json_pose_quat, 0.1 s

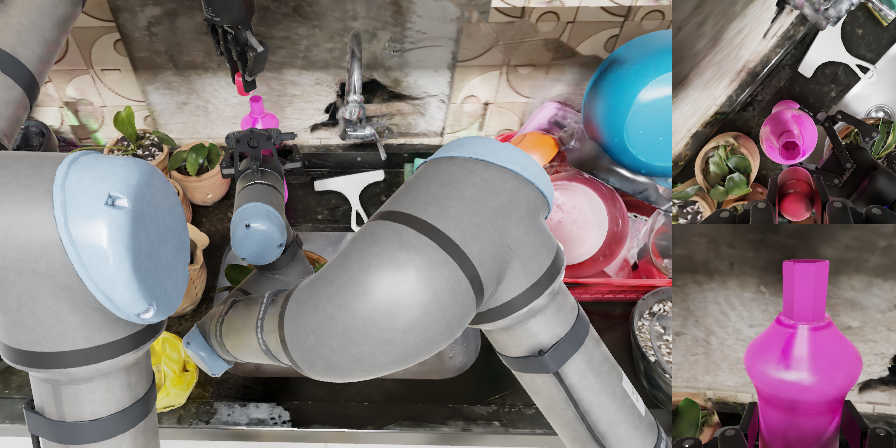R 722 128 287, 94 13 -31, 13 -99 0, 63. L 712 138 436, 0 0 -100, -72 -69 0, 29. Camera -2 -45 948, 63 4 -78, 3 -100 -3
{"right": {"position": [0.722, 0.128, 0.287], "rotation": [0.039, -0.808, -0.053, -0.586], "gripper": 0.063}, "left": {"position": [0.712, 0.138, 0.436], "rotation": [0.000, 0.919, -0.393, -0.002], "gripper": 0.029}}

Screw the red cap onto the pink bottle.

{"right": {"position": [0.722, 0.128, 0.286], "rotation": [0.039, -0.808, -0.054, -0.586], "gripper": 0.023}, "left": {"position": [0.716, 0.135, 0.431], "rotation": [0.000, 0.919, -0.394, -0.002], "gripper": 0.000}}
